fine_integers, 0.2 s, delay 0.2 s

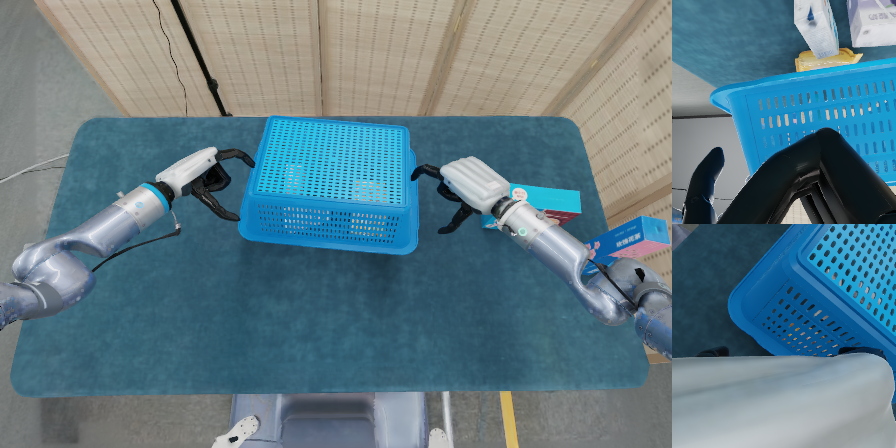R 512 -186 229, -11 60 -79, 86 45 23, 99, tips -12 72 137, -19 157 139, -24 80 87, -36 83 68, -53 81 63. L 525 160 243, -14 -85 -52, 99 -16 0, 100, tips 5 66 139, 17 156 141, 23 76 89, 35 81 71, 51 82 61. Camera 220 -12 840, 38 0 -93, 2 -100 1
51209,-18563,22887,-12823,-23081,-6972,9950,-1199,7151,13671,-1879,15747,13869,-2385,7988,8661,-3553,8262,6800,-5292,8131,6322,52507,16041,24279,17469,14807,-9842,9991,546,6569,13857,1689,15575,14065,2300,7554,8875,3478,8132,7108,5069,8168,6097

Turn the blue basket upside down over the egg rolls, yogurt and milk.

52562,-17194,22886,-13186,-22298,-6713,10504,-1196,7174,13661,-1880,15742,13871,-2384,7988,8659,-3553,8262,6800,-5292,8131,6322,53915,14478,24075,17182,15521,-10333,10500,544,6632,13835,1696,15530,14076,2300,7554,8875,3478,8132,7108,5069,8168,6097
